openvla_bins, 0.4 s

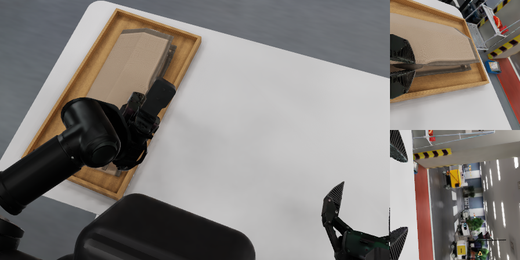R 337 101 945, 27 -84 48, 96 29 -3, 94. L -122 -73 1182, 1 -40 92, 83 51 21, 9. Camera 1087, 0 -45 -89

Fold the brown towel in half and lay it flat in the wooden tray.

128 128 128 128 128 128 255 131 134 139 129 128 127 0
